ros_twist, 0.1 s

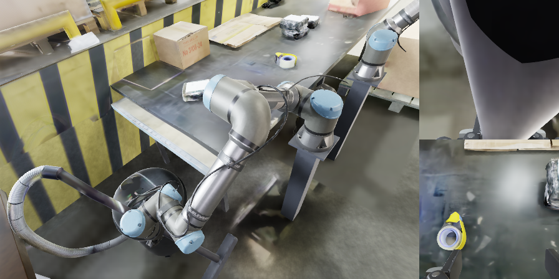R 372 -388 428, 50 1 -87, 1 -100 -1, 88. L 277 1034 -150, 20 -22 -96, 21 -94 26, 35. Camera -184 1078 753, 54 -44 -72, -72 -69 -12

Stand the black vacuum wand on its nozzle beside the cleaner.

right_twist: {linear: {x: 0.000, y: 0.000, z: 0.000}, angular: {x: 0.00, y: 0.00, z: 0.00}}
right_gripper: {position: 0.088}
left_twist: {linear: {x: -0.012, y: -0.038, z: -0.291}, angular: {x: 0.25, y: -0.68, z: -0.07}}
left_gripper: {position: 0.000}
